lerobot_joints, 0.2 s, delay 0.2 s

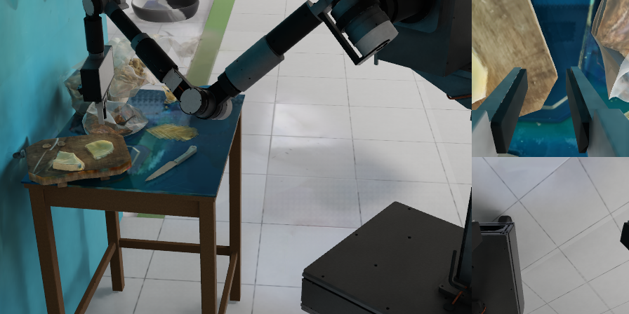R joints 119 -75 -85 -105 15 135 -1, 454 -411 32, -2 0 -100, -1 -100 0, 82. L joints -131 -65 101 -79 -32 114 -44, 661 597 104, 3 -3 -100, 61 -79 5, 22. Torso joints 475. Base. Head 32 43. Camera -720 1649 895, 59 -66 -47, -75 -66 0
{"right_j1.pos": 118.7, "right_j2.pos": -74.7, "right_j3.pos": -84.8, "right_j4.pos": -104.6, "right_j5.pos": 14.8, "right_j6.pos": 135.2, "right_j7.pos": -1.1, "right_grip.pos": 100, "left_j1.pos": -131.3, "left_j2.pos": -64.6, "left_j3.pos": 101.4, "left_j4.pos": -78.5, "left_j5.pos": -31.7, "left_j6.pos": 113.8, "left_j7.pos": -44.4, "left_grip.pos": 27, "t1.pos": 474.8, "forward.pos": 0.0, "left.pos": 0.0, "turn_left.pos": 0.0, "pan.pos": 31.5, "tilt.pos": 43.0}

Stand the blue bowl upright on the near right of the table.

{"right_j1.pos": 118.7, "right_j2.pos": -74.7, "right_j3.pos": -84.8, "right_j4.pos": -104.6, "right_j5.pos": 14.8, "right_j6.pos": 135.2, "right_j7.pos": -1.1, "right_grip.pos": 100, "left_j1.pos": -125.8, "left_j2.pos": -74.1, "left_j3.pos": 101.3, "left_j4.pos": -93.1, "left_j5.pos": -25.6, "left_j6.pos": 120.3, "left_j7.pos": -60.9, "left_grip.pos": 26, "t1.pos": 474.8, "forward.pos": 0.0, "left.pos": 0.0, "turn_left.pos": 0.0, "pan.pos": 31.5, "tilt.pos": 43.0}
